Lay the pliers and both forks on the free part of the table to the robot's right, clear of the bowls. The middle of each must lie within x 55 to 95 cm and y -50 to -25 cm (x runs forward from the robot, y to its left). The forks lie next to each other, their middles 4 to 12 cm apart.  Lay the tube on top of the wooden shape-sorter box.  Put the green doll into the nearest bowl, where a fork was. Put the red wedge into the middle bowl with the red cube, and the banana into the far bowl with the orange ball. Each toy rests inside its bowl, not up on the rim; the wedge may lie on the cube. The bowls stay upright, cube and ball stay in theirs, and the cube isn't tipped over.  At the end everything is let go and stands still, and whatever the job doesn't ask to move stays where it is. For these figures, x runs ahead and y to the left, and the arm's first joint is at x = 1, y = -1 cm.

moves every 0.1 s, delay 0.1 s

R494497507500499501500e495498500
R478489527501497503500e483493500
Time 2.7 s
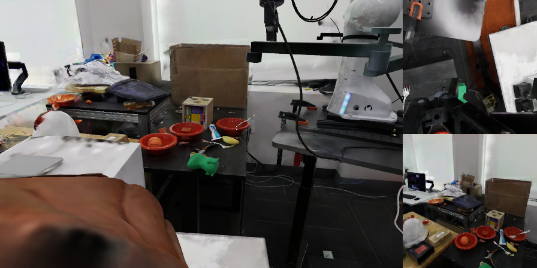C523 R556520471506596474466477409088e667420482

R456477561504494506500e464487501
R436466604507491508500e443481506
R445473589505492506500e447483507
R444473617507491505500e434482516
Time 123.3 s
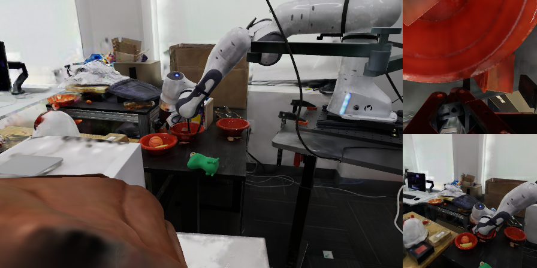C523 R450634570475589537430510429062e560518510

R501502500499499499489
R501502500499499499460
R500501500499500500460
R500500501500500500460
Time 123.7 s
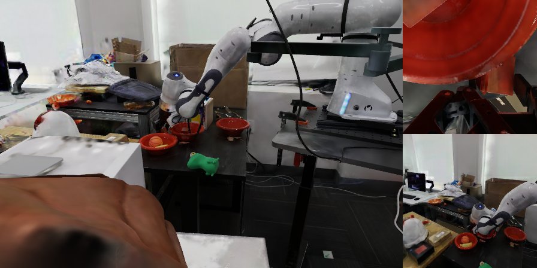C523 R450634570476590537431511429048e560518510

R499500501500500501460
R499500501500500501460
R499500501500500501460
hold
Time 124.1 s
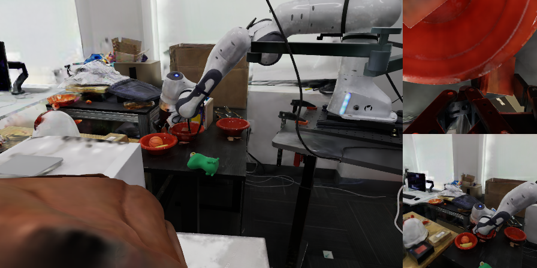C523 R450634570476590537431511429045e560518510

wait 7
R496497500
R493494501
R496485500
R499477498
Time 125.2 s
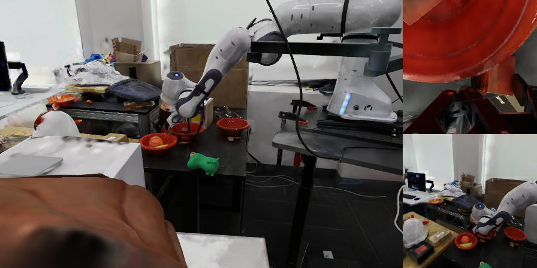C523 R450633570475590537431510428045e560517510

R502469497
R507464496
R510460494
R513457493499500496490
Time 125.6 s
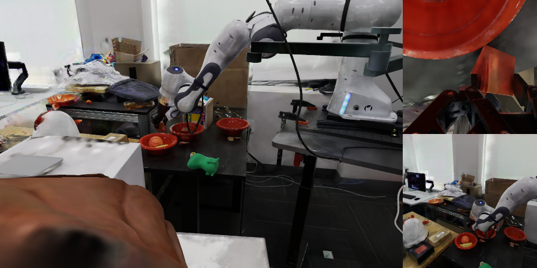C523 R448626571473589537431509428045e558510510

R517456493499498496490
R520456494499496495490
R526457495499493494490
R530459495499491494490
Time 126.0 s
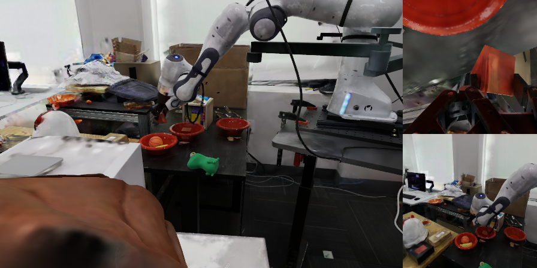C523 R449614570473589536433509427045e556496508

R536466496498486493490
R540472497498483492490
R542480499497480492490
R542485501498479492490
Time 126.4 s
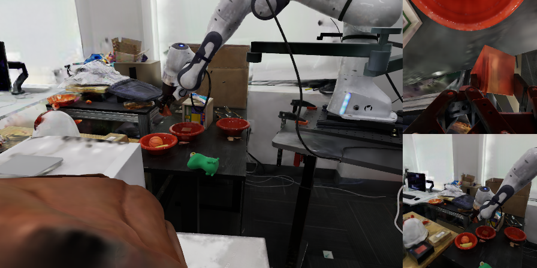C523 R455605569474591531444512418045e558482510

R542489501498478492490
R541492502498478493490
R540494501498478494490
R539496503498478495490
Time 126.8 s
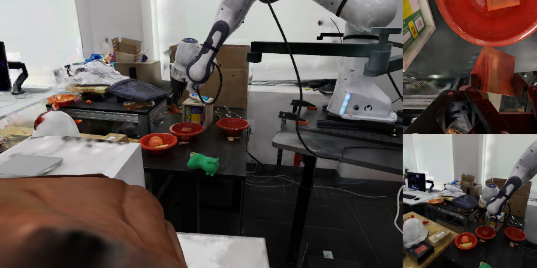C523 R465603570474594523465513407045e562472518

R538499504499478495490
R537501506499478495490
R533510508499478496490
R528516509499479497490
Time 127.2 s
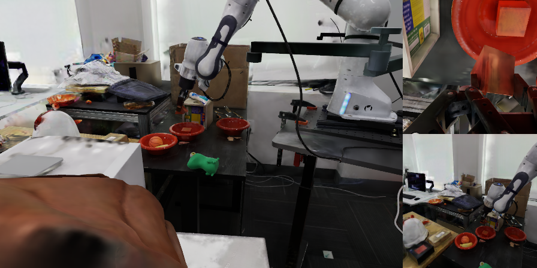C523 R474604570474595515488513402045e568467527

R520515509499485498490
R512518510500491499490
R504521509500495499490
R500524508501497500490
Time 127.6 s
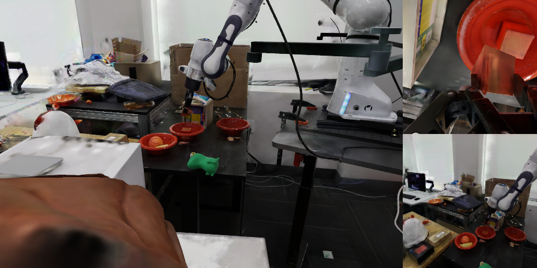C523 R480606571474596510503511401045e573467535

R497524509
R496521512
R497519513
R498518512
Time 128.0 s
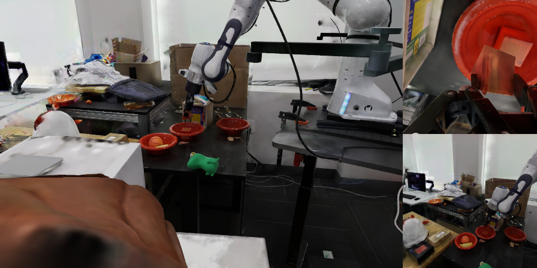C523 R481611570474596508507510401045e572470536

R500517512
R501518512
R501516512
R500514513
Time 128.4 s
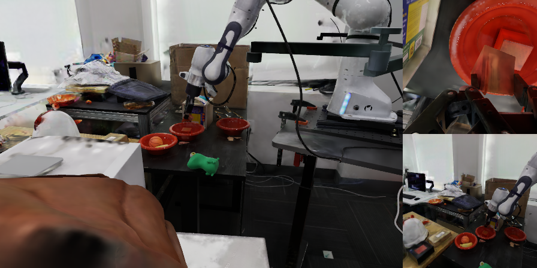C523 R481613569474596508507510401045e572472536

R499511514
R499509515
R499508515
R499508515
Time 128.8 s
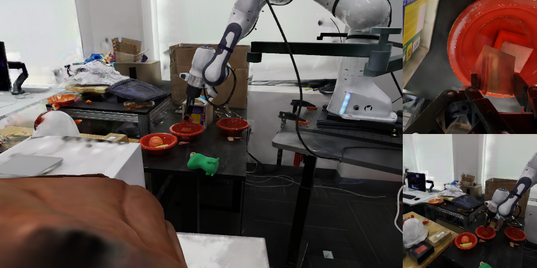C523 R481614569474596508507510401045e572472537

R500508513
R499507509
R499504504
R499501501
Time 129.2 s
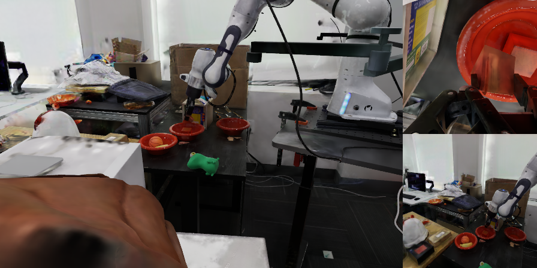C523 R481616572474596510507512401045e571475537

R499499499
R500498498
R500498498
R501498498
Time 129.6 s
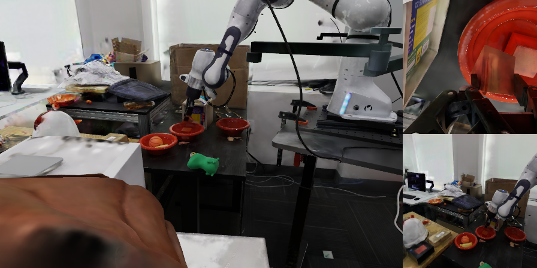C523 R481617573473596510506512401045e571476537

R501498498
R501498498
R501498499
R502498500
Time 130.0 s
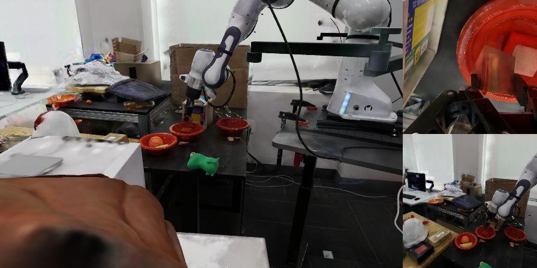C523 R480617572473596510506512401045e571476537

R502498500
R502498500
R502498500
R502498500
R502505502
R502512504500499499490
R503516503
R503519502
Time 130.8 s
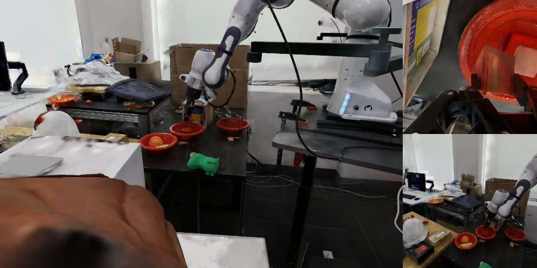C523 R481617573474596510506512401045e571476537

R501521501
R499521501
R497521502
R495520502
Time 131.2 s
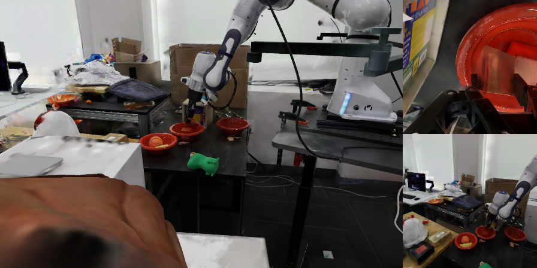C523 R483620573475596510506512401045e571477538

R494520503
R494517503
R496512501
R499507500
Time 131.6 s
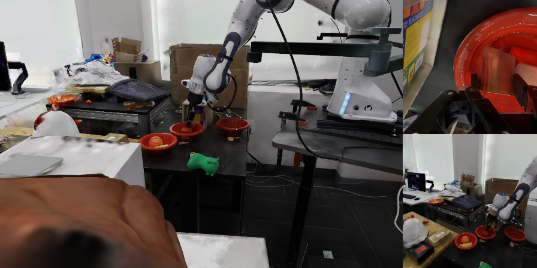C523 R483624573475596510506511401045e570480538

R499505500500499501514
R499505500500499501513
R499505499500499501513
R499505499500499501507
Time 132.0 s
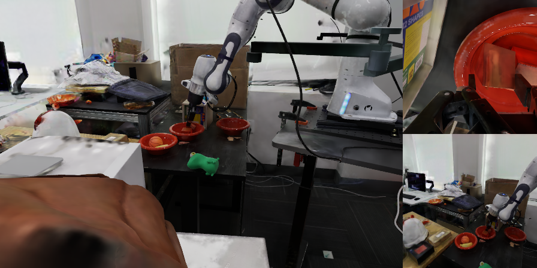C523 R483624573475596510506512401051e570480538

R500505499
R500505499
R500505499
R500505499
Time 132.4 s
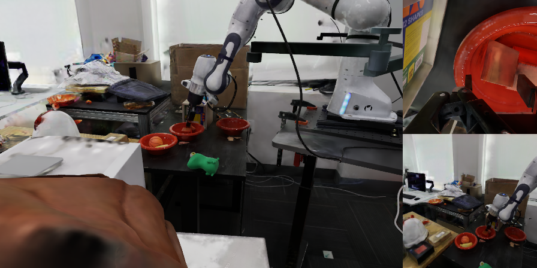C523 R483624573475596510506512401058e570480538

R500504500
R499502501
R499500502
R498499502
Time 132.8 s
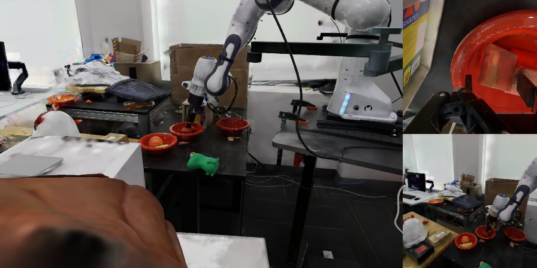C523 R483625572474596510506512401058e570481538

R498499502
R498499502
R499499502
hold
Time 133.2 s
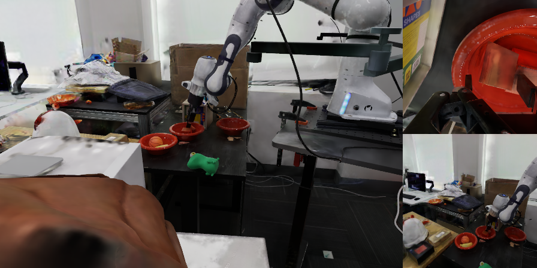C523 R483625573474596510507512401058e570481538

hold
hold
hold
hold
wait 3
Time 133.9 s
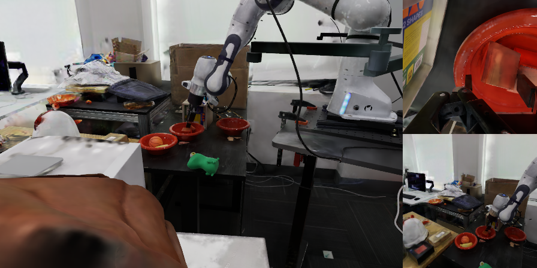C523 R483625573474596510507512401058e570481538

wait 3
R506489495
R512476490
R517463487
R521450484
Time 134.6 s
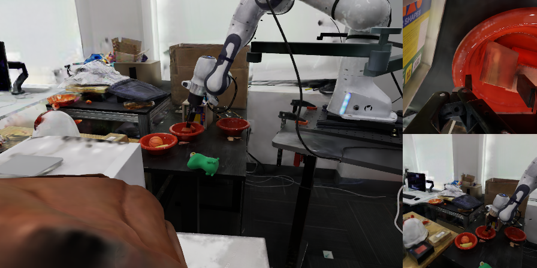C523 R483624572474596510507512401058e571480538

R521446479499501499500
R521448475499503498500
R521459466498505497530
R522471459497507496530
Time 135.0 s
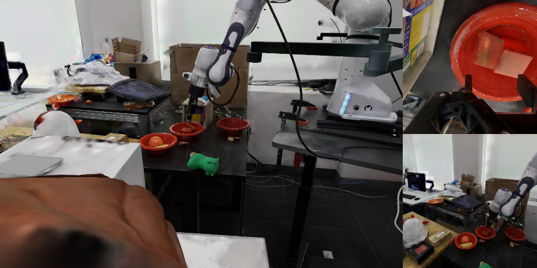C523 R485612569473596509508512401059e572469536

R522481454497508495528
R522487453497508494519
R522489455498509494510
R522489458498509494500
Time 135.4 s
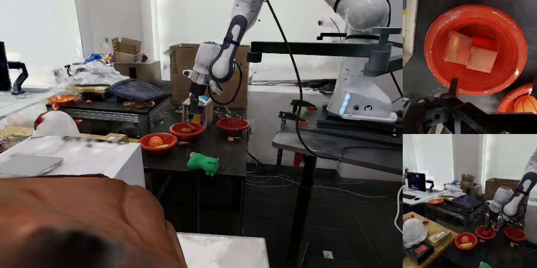C523 R487609558475597507505508400088e572463531

R522488459498510494500
R522488460498510494500
R523488460498510494500
R523488461499510494500
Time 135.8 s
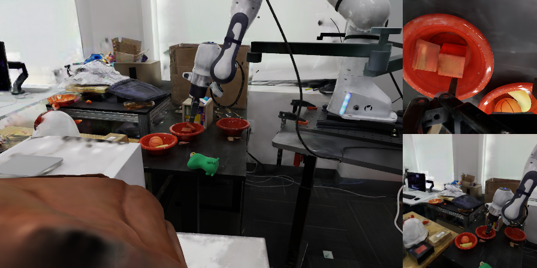C523 R489609543480598505499505400088e570459523

R523489461499510494500
R522489461499510494500
R521489461499510494500
R521489461499510495500
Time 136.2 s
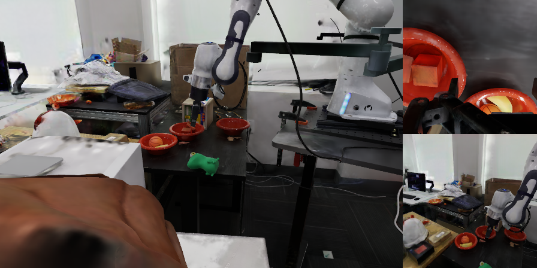C523 R492609531485599504494503400088e568456516

R521489462499510495500
R521489462499510495500
R521490462499510494500
R521490463500510494500
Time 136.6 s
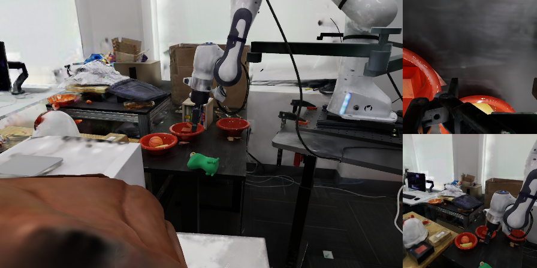C523 R494610520488599502489501401088e567455510

R520490463500510494500
R520491463500510495500
R519491463500510495500
R519492464500510495500
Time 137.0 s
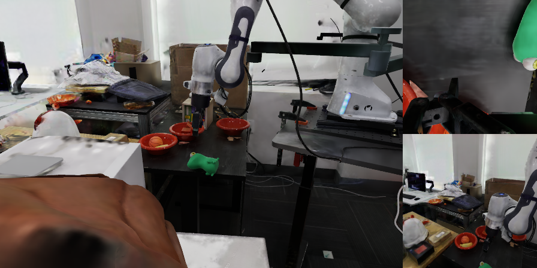C523 R497610506493600501483499401088e567453502

R516495464500510494500
R513497467500510495500
R510496476500509496500
R506498481501508496500
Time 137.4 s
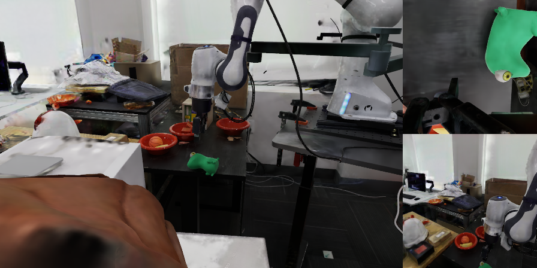C523 R499611495497600500478499402088e566453496

R504500486501508497500
R502501488501507497500
R501502489501507497500
R501503493501506498500
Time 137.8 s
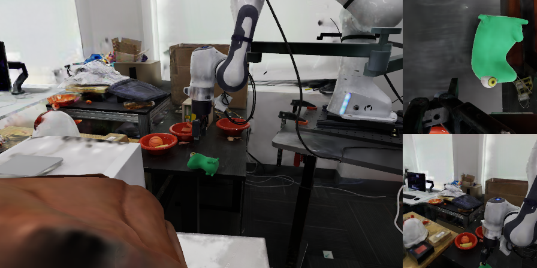C523 R500611488499600499474499403088e566453493

R503505497501505498500
R505506500501505499500
R506508502501505499500
R506508502501504499500
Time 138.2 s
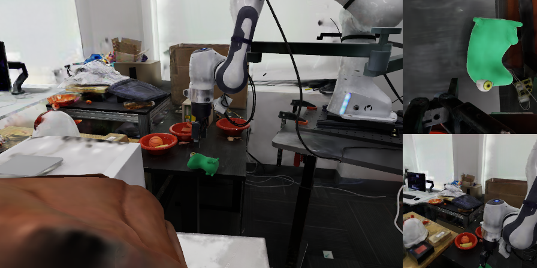C523 R501613486500600499473499404088e565454492

R505508502501504500500
R503506502501504500500
R501503502501504501500
R500501502501504501500
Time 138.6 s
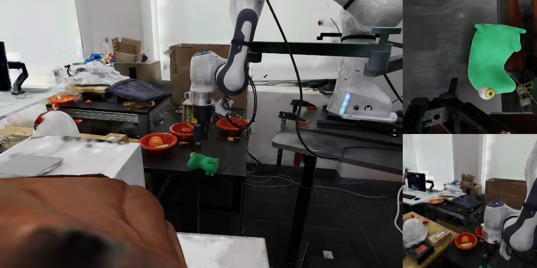C523 R502615486502600499473499404088e565456492

R499500502501504501500
R499499502501504501500
R499499502501504501500
R500499502501504501500
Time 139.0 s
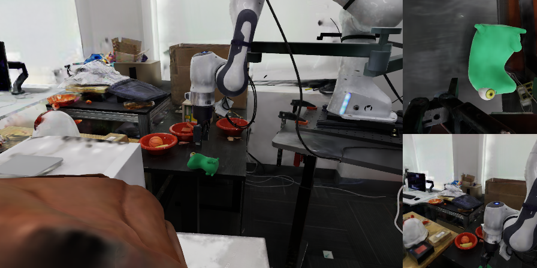C523 R502615486502600499472499404088e565456491

hold
hold
hold
hold
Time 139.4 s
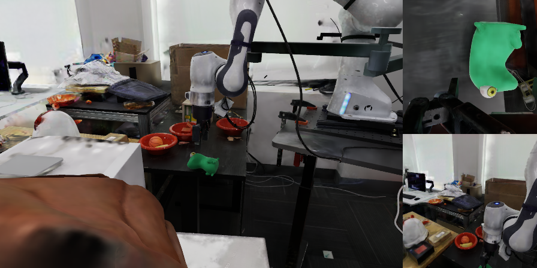C523 R502615487501600500469500405088e565456490

R502500501
R502500501
R502500500
hold
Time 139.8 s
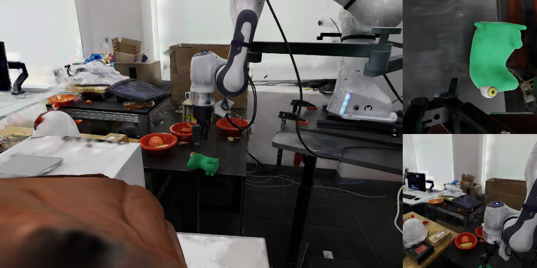C523 R502615487501600500469500405088e564456490

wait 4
R497514499500498500500
R494528499500496500500
R493529499500496500500
R492536499500496501500
R491537499500496501500
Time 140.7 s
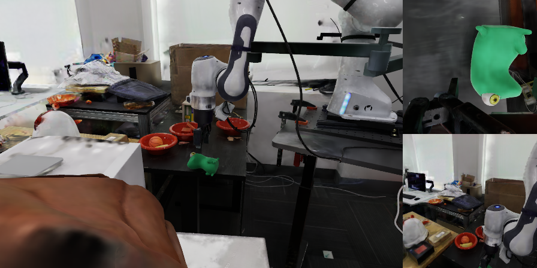C523 R503620487501600500469500405088e563459490

R491531499500497501500
R491529499500497500500
R491526500500497500500
R491523500500497500500
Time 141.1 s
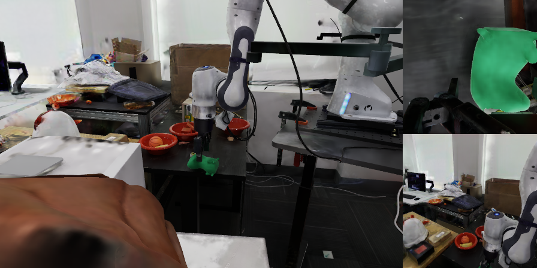C523 R503628487501600500470500405088e560466490

R492517500500497501500
R493515500500497501500
R493514500500497501500
R494514500500497500500
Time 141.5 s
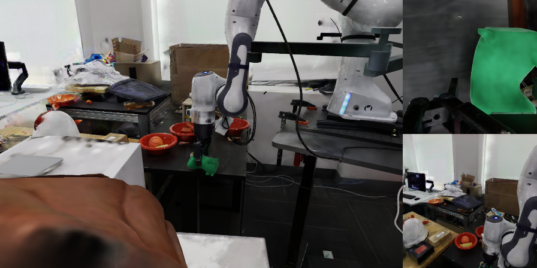C523 R503632486501600500470500405088e558470490

R493512500500497500500
R496507500500497500500
R499502500500497501500
R499500500500497501500
